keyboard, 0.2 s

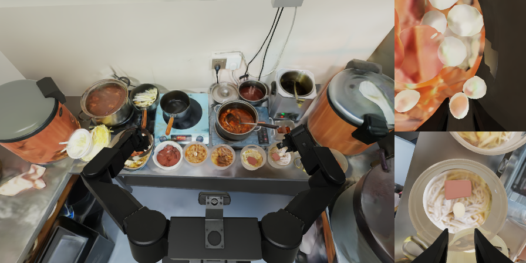R 470 1191 573, -17 98 0, -36 -6 93, 28. L -309 1234 596, 18 98 3, 97 -18 18, 24. Camera 1331, -1 87 50, 100 1 0

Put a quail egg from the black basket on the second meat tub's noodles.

-
